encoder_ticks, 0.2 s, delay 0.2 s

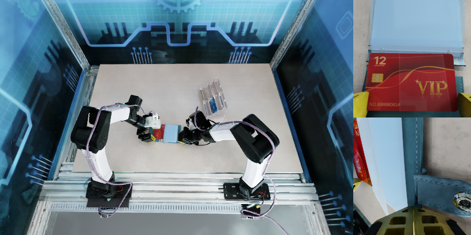R joints 38 105 43 5 -30 52, 246 -5 12, 7 70 -72, -6 -71 -70, 0. L joints -15 108 57 -29 37 75, 297 124 15, -4 -60 -80, -100 6 1, 84. Camera -159 -6 953, 50 1 -87, 1 -100 -1
2476,3242,2539,2110,1705,2637,0,1875,3276,2694,1713,2466,2896,84

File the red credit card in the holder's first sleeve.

2477,3246,2539,2093,1711,2634,0,1869,3252,2688,1699,2446,2900,74
